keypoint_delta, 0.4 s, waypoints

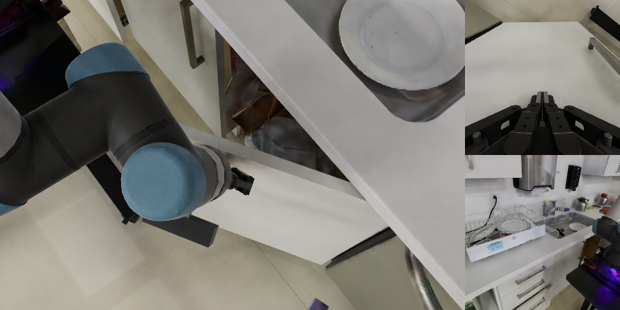R -19 741 210, 18 93 31, -93 5 37, 1. Camera 662, 0 95 30, 100 0 0

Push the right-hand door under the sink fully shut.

R530557544524474543534472544
